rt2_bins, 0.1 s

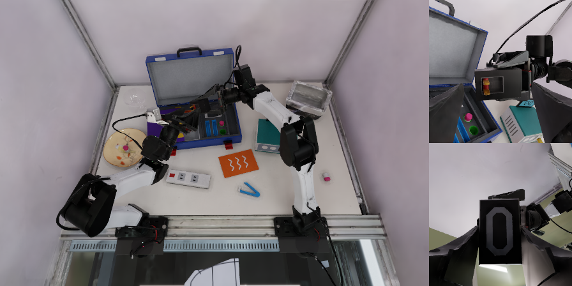R 393 63 261, -8 97 -24, -57 -24 -78, 46. L 350 112 281, 88 -35 32, -47 -71 53, 84. Camera -179 -3 962, 50 3 -86, 0 -100 -3

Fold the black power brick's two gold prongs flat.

0 128 128 128 128 128 128 255 126 122 128 134 131 140 1
